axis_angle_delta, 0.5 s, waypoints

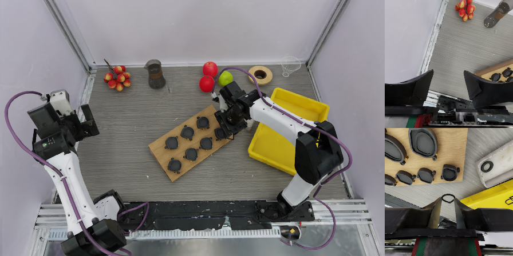R 283 -118 113, 23 20 -95, 50 -87 -6, 36. L 235 406 253, 75 19 -63, 29 -96 5, 84. Camera -173 15 951, 50 1 -87, -1 -100 -2

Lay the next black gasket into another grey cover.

right position: -0.3 8.4 -2.7; rotation: 0.31 -0.90 0.30 7.0; gripper: 3.0
